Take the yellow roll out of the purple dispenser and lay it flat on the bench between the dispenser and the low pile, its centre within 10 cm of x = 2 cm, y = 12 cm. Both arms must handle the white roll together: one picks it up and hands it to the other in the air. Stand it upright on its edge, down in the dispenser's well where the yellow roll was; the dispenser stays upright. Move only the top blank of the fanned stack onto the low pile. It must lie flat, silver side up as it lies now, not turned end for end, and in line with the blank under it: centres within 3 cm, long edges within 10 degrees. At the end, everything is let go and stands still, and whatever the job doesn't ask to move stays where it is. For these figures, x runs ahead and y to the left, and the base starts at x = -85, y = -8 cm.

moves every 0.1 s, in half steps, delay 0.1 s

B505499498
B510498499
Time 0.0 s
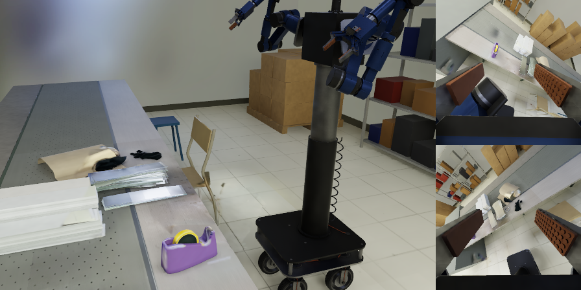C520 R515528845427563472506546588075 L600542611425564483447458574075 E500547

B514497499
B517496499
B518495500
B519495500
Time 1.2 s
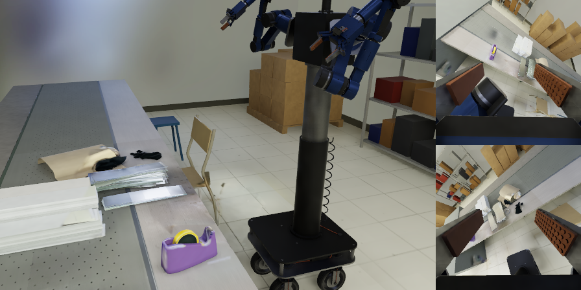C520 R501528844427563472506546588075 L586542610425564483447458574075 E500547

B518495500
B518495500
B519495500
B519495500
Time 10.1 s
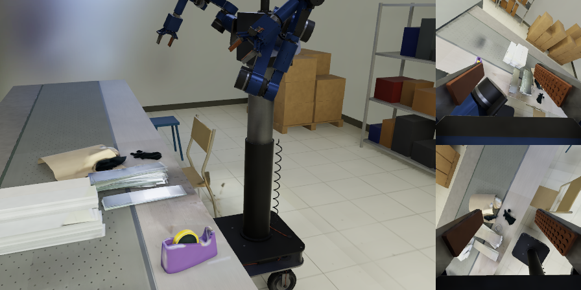C520 R419554824454588515568524569075 L512542604425564483447458573075 E500547

R480508483492512499500
R471514474487516500500
R460520466485520500500
R454530458484524499500
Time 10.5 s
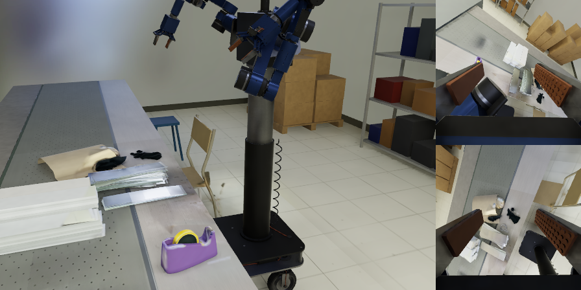C520 R411557817456589512577531555075 L512542604425564483447457574075 E500547

R448540452481528500500
R441550448479532500500
R436562442478534497500
R436576438476536497500
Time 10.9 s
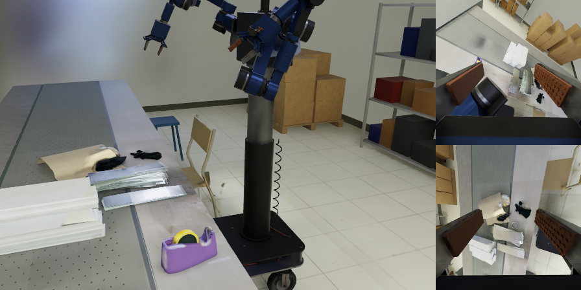C520 R400566807458590508587538532075 L512542604425564483447457574075 E500547

R438592436476540497500
R442606438476540497500
R446620437474540496500
R454634439475542494500
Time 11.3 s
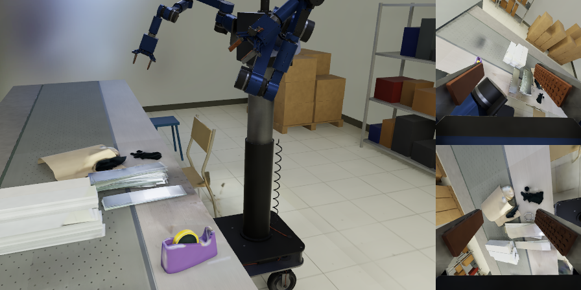C520 R386587793461592502592539495075 L512542604425564483447457574075 E500547

R466646443477542493500
R477654447478540491500
R490658453476540490500
R504662459478540489500
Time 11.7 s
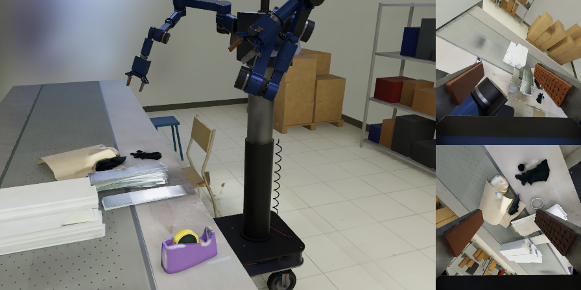C520 R380622781466594496585528455075 L512542604425564483447457574075 E500547

R517662466481538488500
R529658469481536488500
R537650476481534488500
R546638481483530488500
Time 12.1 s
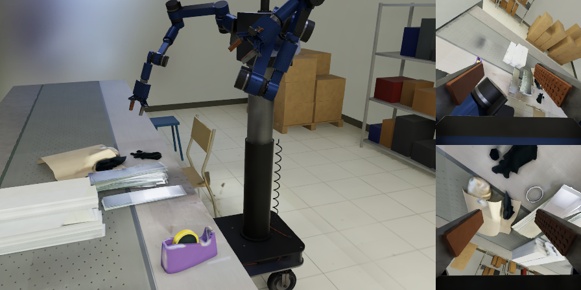C520 R384650775471595490572515432075 L512542604425564483447457574075 E500547

R551624485487528489500
R552610489489524488500
R549592490491520489500
R542572494492518491500
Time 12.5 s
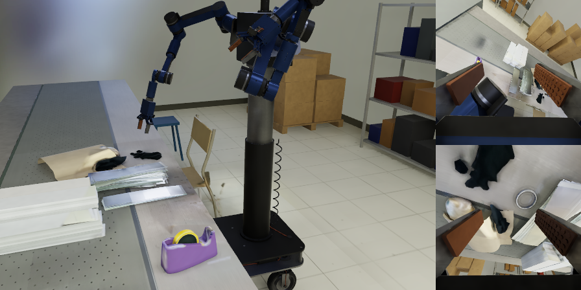C520 R393673772476596487558503419075 L512542604425564483447457574075 E500547

R531552495494512494500
R519530500497506497500
R508512501
hold
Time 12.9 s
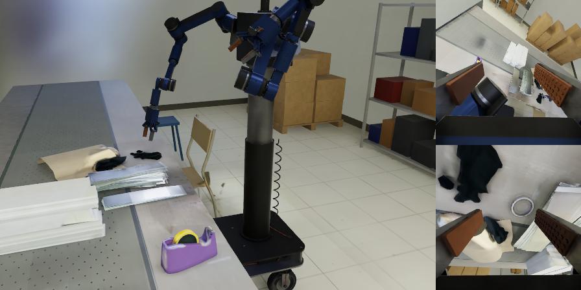C520 R398680772478596485554499416075 L512542604425564483447457574075 E500547

hold
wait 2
R495508494504504499500
R490518491509508497500
R490522484510508495500
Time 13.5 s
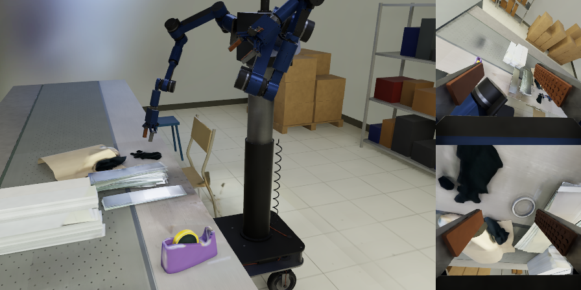C520 R396683771478597489551501414075 L512542604425564483447457574075 E500547

R494518486508506496500
R495518484507506498500
R492522485509508497500
R493522483510508495500
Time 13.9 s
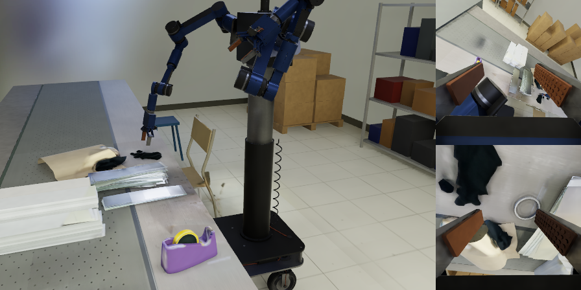C520 R394687769481598497546506411075 L512542604425564483447457574075 E500547

R495518484508506496500
R495518484507506498500
R494520486509508497500
R497518484507508498500
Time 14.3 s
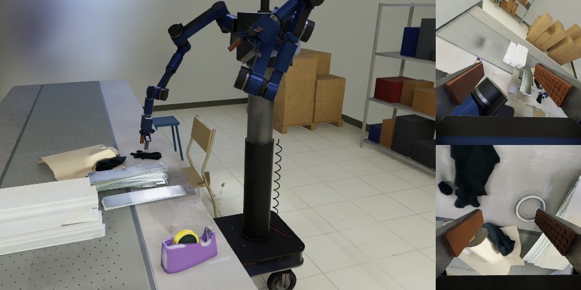C520 R393691767483598504541511409075 L511541605424563484448456573075 E500547

R495516488505504497500 L505510497
R494514492507504498500
R490516491507506498500 L497494501
R492516491 L496490505
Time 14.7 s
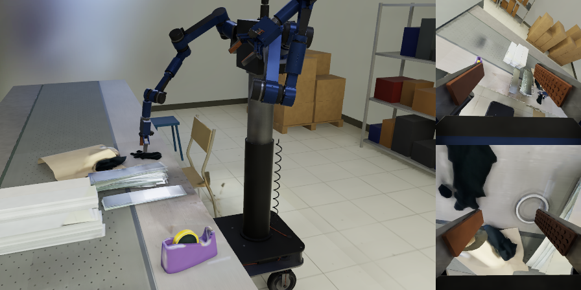C520 R391694765485598509538514408075 L512544603425563482447457573075 E500547

R494512492505502497500 L498488508
R494512492507504498500 L499486510
R492514491507504498500 L499482510
R492516491507504498500 L500482508
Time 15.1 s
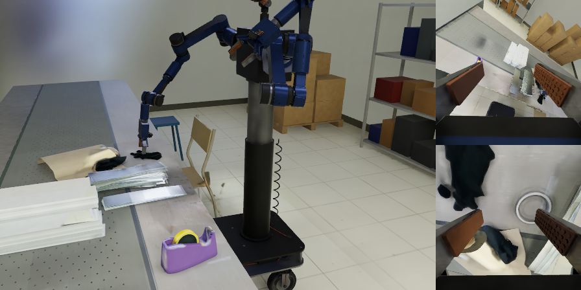C520 R390696765486598512536517408075 L512545603425564483447458573075 E500547

R492514491508504496500 L500482508
R494512492506504495500 L498482508
R494510492505504497500 L498480506
R494510494507504498500 L500480506
